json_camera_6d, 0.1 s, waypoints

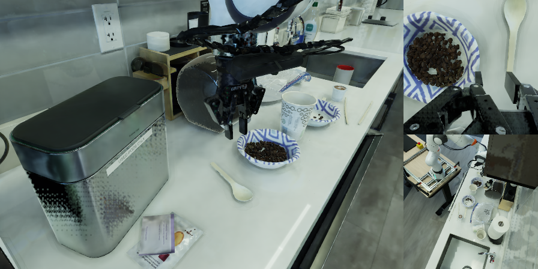R 76 -8 574, 8 88 47, -88 28 -37, 34. Camera 401, 1 -84 -54
{"arm": {"position": [0.076, -0.008, 0.574], "rotation": [0.463, 0.386, -0.798, -0.883, 0.284, -0.375], "gripper": 0.034}}

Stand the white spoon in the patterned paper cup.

{"arm": {"position": [0.053, 0.014, 0.575], "rotation": [0.450, 0.378, -0.809, -0.891, 0.253, -0.378], "gripper": 0.034}}
